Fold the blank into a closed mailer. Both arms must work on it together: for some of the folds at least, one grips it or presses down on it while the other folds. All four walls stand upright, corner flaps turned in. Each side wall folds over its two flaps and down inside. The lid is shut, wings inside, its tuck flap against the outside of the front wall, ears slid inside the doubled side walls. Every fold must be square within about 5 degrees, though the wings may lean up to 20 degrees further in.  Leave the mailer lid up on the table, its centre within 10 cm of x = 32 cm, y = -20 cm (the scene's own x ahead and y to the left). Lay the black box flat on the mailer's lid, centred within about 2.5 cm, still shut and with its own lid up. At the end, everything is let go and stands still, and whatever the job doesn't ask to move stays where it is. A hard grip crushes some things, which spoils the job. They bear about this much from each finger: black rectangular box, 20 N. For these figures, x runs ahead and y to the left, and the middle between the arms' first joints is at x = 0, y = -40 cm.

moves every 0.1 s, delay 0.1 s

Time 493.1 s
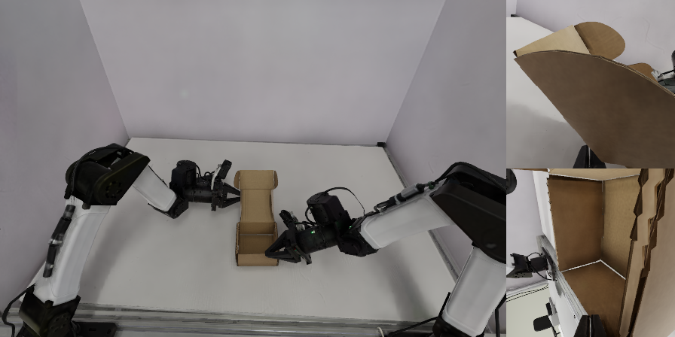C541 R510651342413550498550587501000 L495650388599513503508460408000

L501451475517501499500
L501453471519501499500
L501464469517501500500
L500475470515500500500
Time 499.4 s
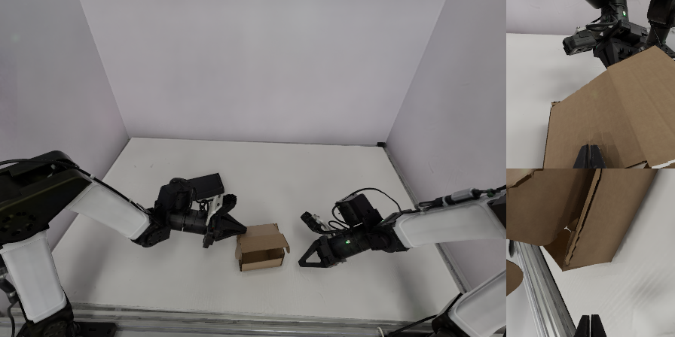C541 R532654336421561494551570549000 L496642350596529502503499400000

R492475509533481512500 L498516492500499504500
R489476508533481512500 L498517492500499504500
R485477509533480511500 L498516494500499504500
R483478509533480511500 L498513495
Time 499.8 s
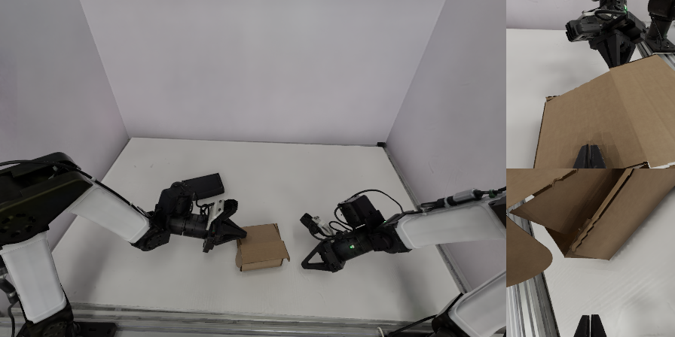C541 R533655335422562494541558570000 L496644348595532503503500400000

R482480510533480510500 L498511497
R481482511533481510500 L498510497
R481483512533481510500 L498510497
R480482514534482510500 L498510497
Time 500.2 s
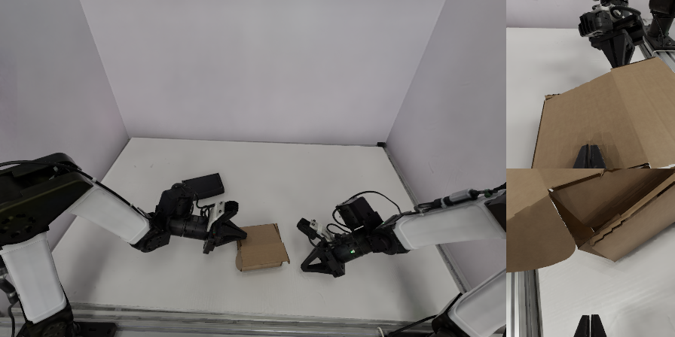C541 R533657334423563492527544586000 L497644348595532504504500400000

R480482514534482510500 L498509497
R480483514534482510500 L498506498
R480483514534482510500 L499502499
R480484514534482510500
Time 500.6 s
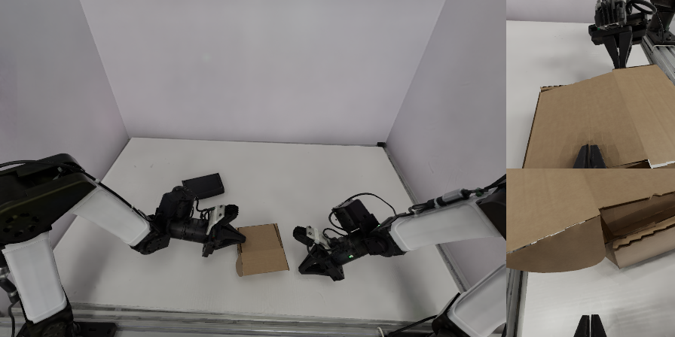C541 R531659333425565492512525596000 L496647348594534503504499400000

R481481514528486510500
R482479514521491510500
R483477515516495511500
R483476515513497511500
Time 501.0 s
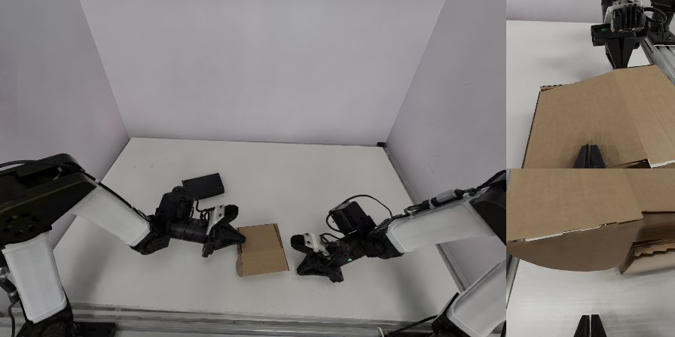C541 R531660333426566493501512599000 L496647348594534503504499400000

R483476514512497511500
R484477514511498511500
R485477513510498510500
R487479511508499509500
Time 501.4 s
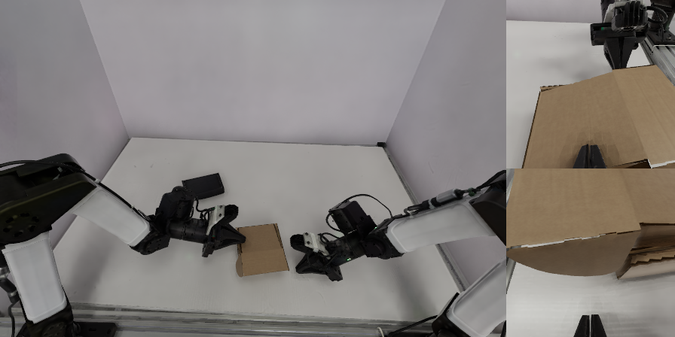C541 R530659335424565495500507600000 L496647348594534503504499400000

R489482509506499508500
R490484507505499507500
R493488505503499505500
R496492503501499503500
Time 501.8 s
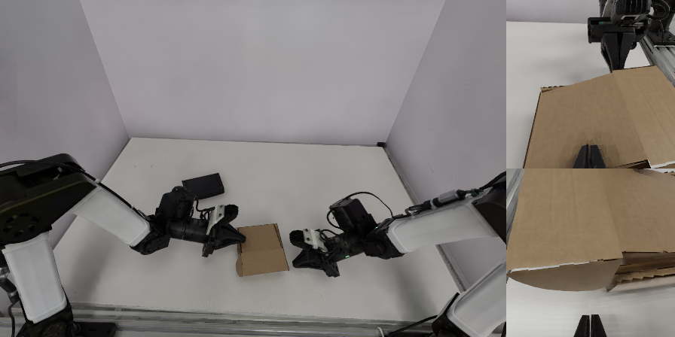C541 R527656336420561498499502600000 L496647348594534503504499400000

R498495501
R499498501
hold
hold
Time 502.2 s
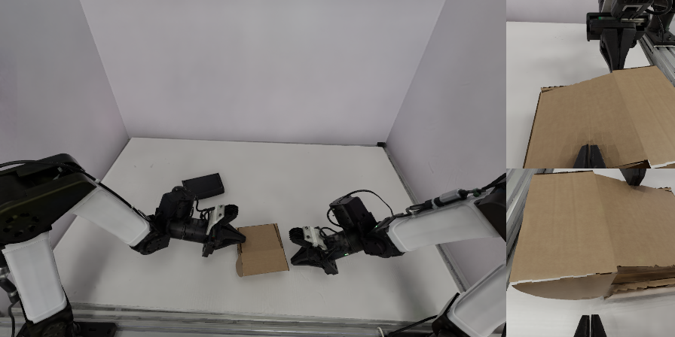C541 R527654337419559498498501600000 L496647348594534503504499400000

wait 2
R501502500
R501502499
R501502499
R501502499
R501502499
R501502500
hold
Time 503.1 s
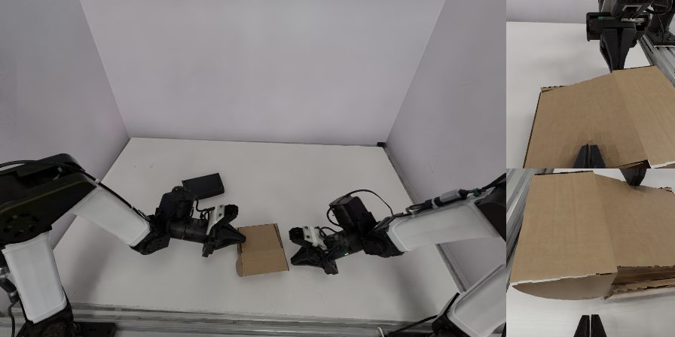C541 R527654337419559497498501600000 L496647348594534503504499400000

hold
L496493500
L492486499
L483486488499497504500
L475485477499494508500
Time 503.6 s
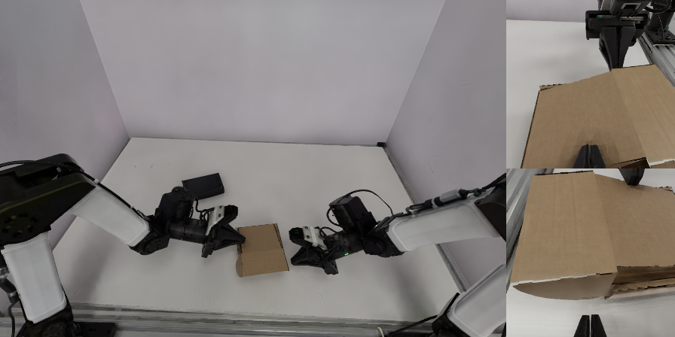C541 R527654337419559497498502600000 L494646346594535503504499400000

L478489480500494508500
R502494500500494499500 L477495478499492511500
R504489499500489499500 L476503479498490514500
R505488499500488500500 L476508480497491513500
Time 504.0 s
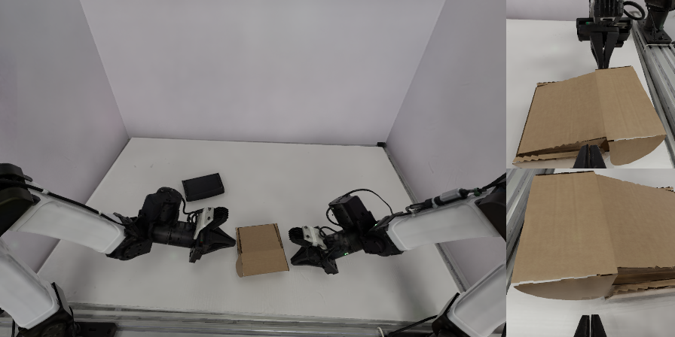C541 R526652337420560495494501600000 L488642339591541508509501400000

R504495496499491500500 L484513484497493513500
R502503490498494499500 L491522491496494513500
R498505490498496499500 L494529491495495515500
R496503493 L496526491496496513500
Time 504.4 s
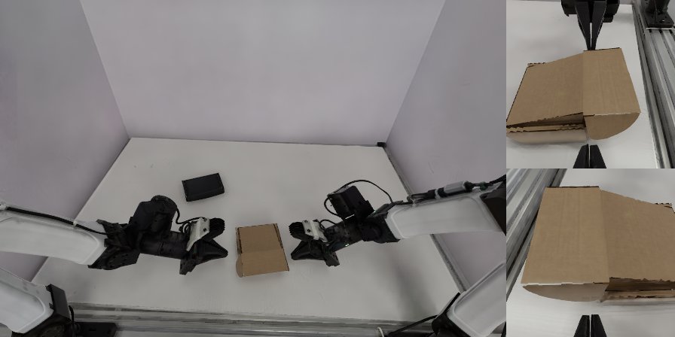C541 R527650338420559491489500599000 L485644333586550511511502401000

R496502495 L496520495496496510500
R497501496 L499515500497496507500
R498501498 L502511502497496505500
R499501498 L505509502498497505500
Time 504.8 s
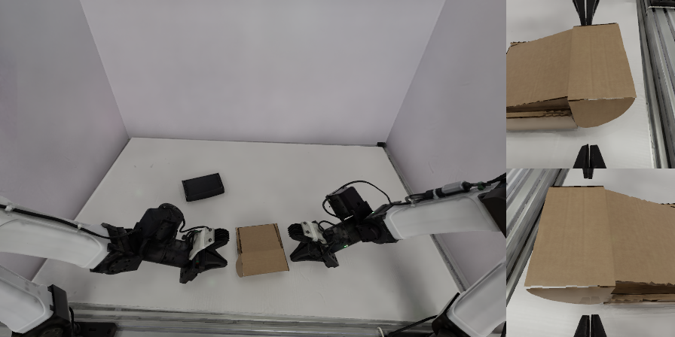C541 R526651337420560490488500599000 L484650331582557511513501401000

R499501498 L508506502498497504500
R499501498 L510502504499498503500
R499501498 L512499506
R499501498 L511496507
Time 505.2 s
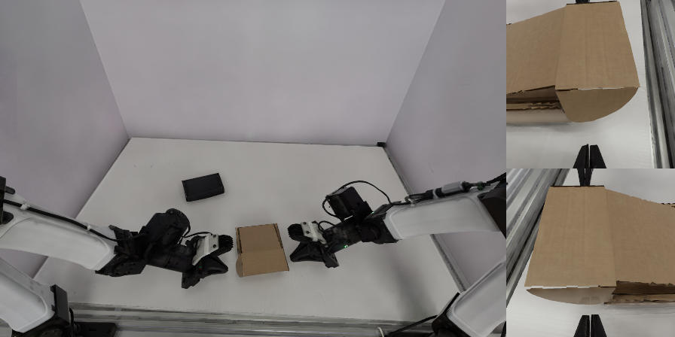C541 R526651337421560489487501599000 L485653330579561510513500401000

L508494506
L507492506
L507491506
L507491506
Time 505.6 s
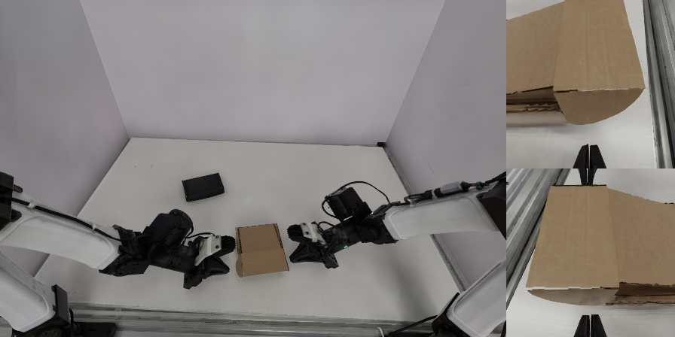C541 R526651336421560489487501599000 L485654330578562510513500401000

L507491506
L506492505
L504496503
hold
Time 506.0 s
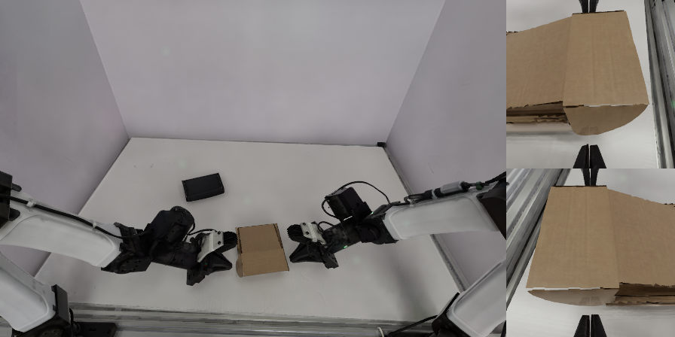C541 R526651336420560489487501599000 L488652332579560512514501401000

hold
hold
hold
hold
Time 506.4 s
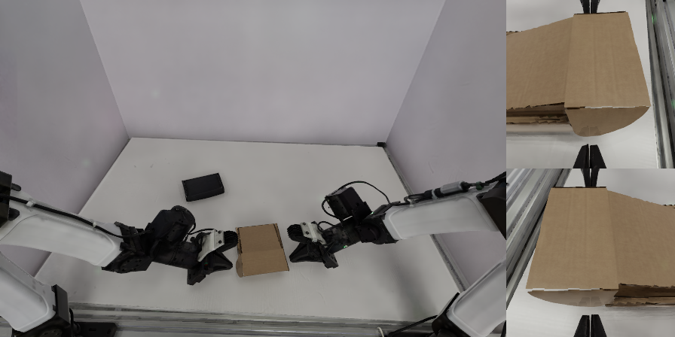C541 R525651337420559489487501599000 L487652332579561512515500401000

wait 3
R500506500 L502504500
R500510500 L503508500
R500512500 L504510500
R501510499 L504505501
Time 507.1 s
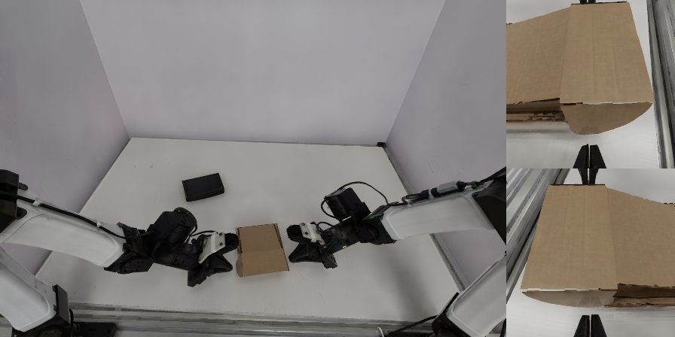C541 R525653337420559489487501599000 L487655331577563510514499401000

R500507497 L507499502502499497500
R500504497 L509496503502499497500
R499504496 L511496503502499497500
R499504497 L512495504501499497500
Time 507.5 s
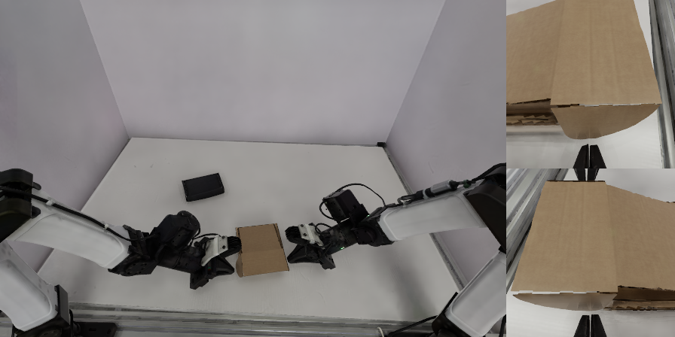C541 R524653337420559489486500599000 L489657331577563510514499401000

R500505497 L509494504502499497500
R501504498 L506494504501499497500
R502504499 L504494503501499497500
R503504499 L503495503501499497500
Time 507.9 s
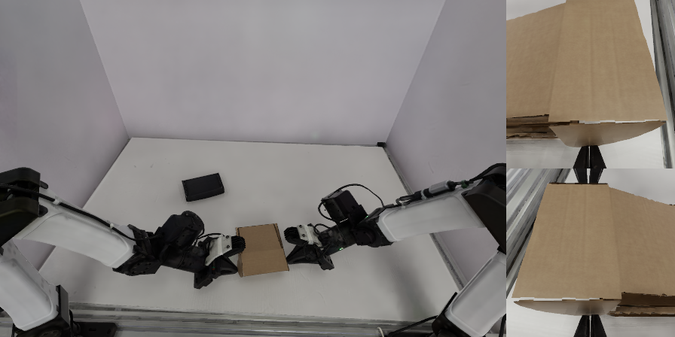C541 R524653337420559489486500599000 L491656331577562511515499401000

R503504499 L503495503
R503504499 L503495503
R503504499 L502496502
R503504499 L501497502
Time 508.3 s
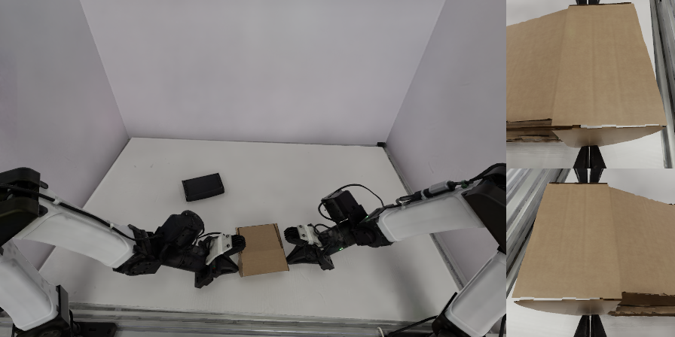C541 R524653336420559488486501599000 L491655332578561512515499401000

R502503500
R501502501
hold
hold
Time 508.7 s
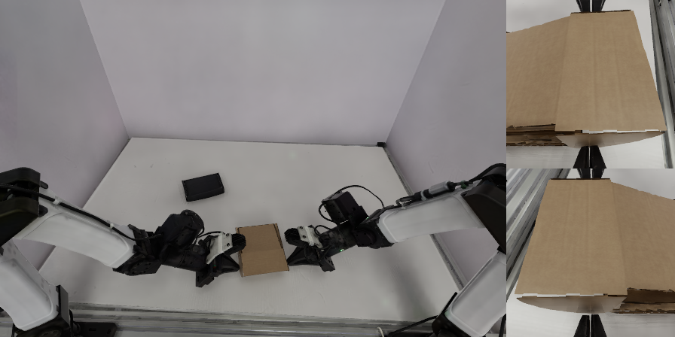C541 R524654336420559488486501599000 L492655332579560512515500401000

hold
hold
hold
hold
hold
